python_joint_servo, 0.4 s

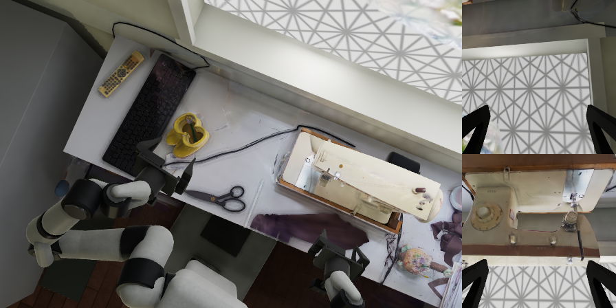R joints -110 97 -112 -137 -75 -28 -29, 301 -220 326, 61 4 -79, -8 100 -1, 89. L joints 44 71 122 -142 15 -68 -78, 275 245 449, 78 -1 -62, 1 100 0, 90. Camera 266 96 1349, 8 4 -100, 52 -85 1
right.servo_j([-1.921, 1.697, -1.950, -2.394, -1.310, -0.492, -0.498])
right.gripper.move(0.089)
left.servo_j([0.767, 1.243, 2.129, -2.484, 0.263, -1.191, -1.360])
left.gripper.move(0.090)

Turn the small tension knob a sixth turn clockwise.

right.servo_j([-1.870, 1.601, -2.012, -2.400, -1.414, -0.339, -0.566])
right.gripper.move(0.039)
left.gripper.move(0.089)
